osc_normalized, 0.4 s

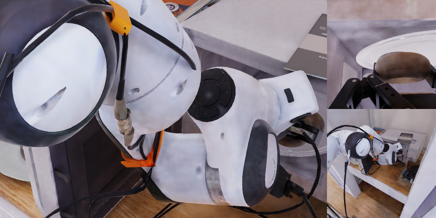R 844 -92 93, 79 -6 -61, 7 100 -1, 66. Camera 117 -334 641, 66 48 -57, 59 -81 0

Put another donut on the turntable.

[0.069, -0.004, -0.007, -0.003, -0.064, 0.008, 0.41]
